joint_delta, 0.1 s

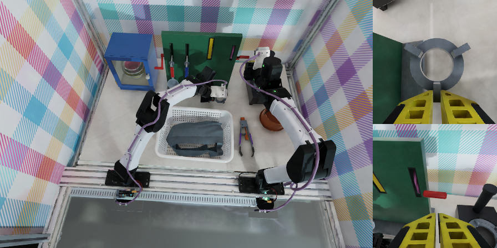R joints 13 81 68 -4 3 2, 453 -214 311, 94 15 -30, 16 -99 0, 2. L joints -38 135 113 -33 10 54, 446 -86 70, 33 -49 -81, -93 0 -37, 8. Camera -182 30 944, 46 2 -89, 5 -100 0

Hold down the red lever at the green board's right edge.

R500500500500500500501 L488407370664456628492
